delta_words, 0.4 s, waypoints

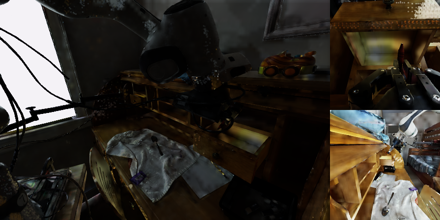R 187 196 402, 45 83 33, -60 1 80, 9. Camera 490, -2 35 94, 100 6 0

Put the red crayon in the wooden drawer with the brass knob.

R right 32 down 41 near 5 ccw 2 close 9
